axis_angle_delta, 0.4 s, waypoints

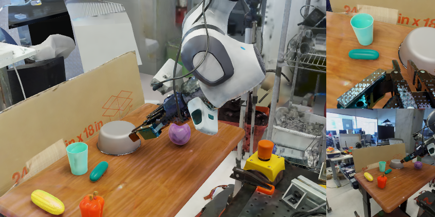R 579 -1 81, 74 28 -61, 35 -94 0, 19. Camera 50 649 559, 51 -74 -44, -82 -57 0

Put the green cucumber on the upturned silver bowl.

position: 0.4 0.8 0.0; rotation: -0.46 -0.14 0.88 13.5; gripper: 2.2
